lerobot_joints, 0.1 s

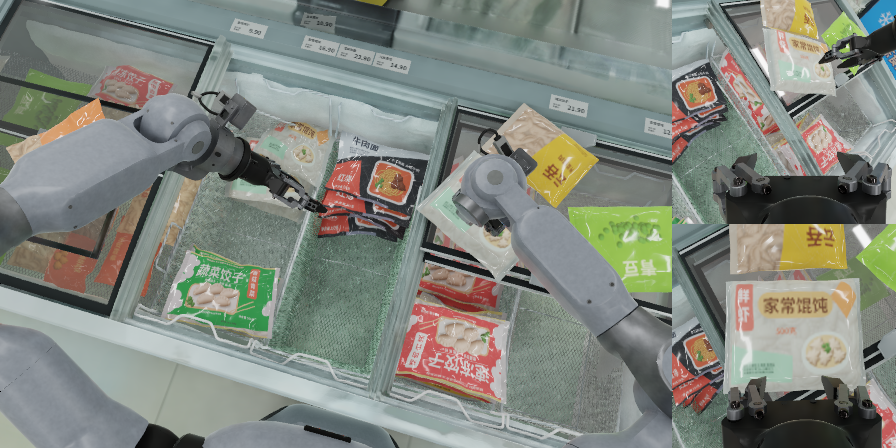R joints -151 -53 118 88 165 -8 80, 576 -174 174, 23 -10 -97, -50 -86 -3, 64. L joints -76 -41 121 -97 -121 41 29, 489 130 282, 11 -65 -75, -55 -66 50, 90. Camera 101 -14 1254, 34 9 -94, 25 -97 0
{"right_j1.pos": -151.4, "right_j2.pos": -52.6, "right_j3.pos": 118.3, "right_j4.pos": 88.2, "right_j5.pos": 164.8, "right_j6.pos": -7.9, "right_j7.pos": 79.9, "right_grip.pos": 71, "left_j1.pos": -75.5, "left_j2.pos": -41.0, "left_j3.pos": 120.8, "left_j4.pos": -96.6, "left_j5.pos": -120.7, "left_j6.pos": 41.2, "left_j7.pos": 28.8, "left_grip.pos": 100}

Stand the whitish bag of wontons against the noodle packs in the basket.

{"right_j1.pos": -151.9, "right_j2.pos": -52.9, "right_j3.pos": 118.1, "right_j4.pos": 86.6, "right_j5.pos": 164.3, "right_j6.pos": -9.1, "right_j7.pos": 78.9, "right_grip.pos": 71, "left_j1.pos": -75.5, "left_j2.pos": -41.0, "left_j3.pos": 120.8, "left_j4.pos": -96.6, "left_j5.pos": -120.7, "left_j6.pos": 41.2, "left_j7.pos": 28.8, "left_grip.pos": 100}
